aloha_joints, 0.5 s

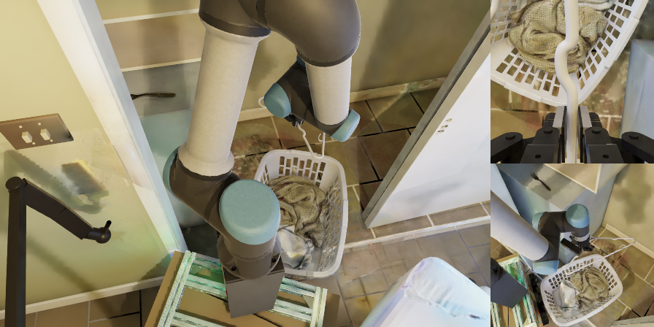R joints -232 -69 136 -163 -85 126, 390 -242 783, 13 -3 -99, -5 100 -4, 8. Camera -303 78 1645, 55 -12 -83, -21 -98 0
[-4.042, -1.207, 2.371, -2.842, -1.487, 2.192, 0.10]

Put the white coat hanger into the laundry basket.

[-4.037, -0.844, 2.168, -2.974, -1.524, 2.909, 0.00]
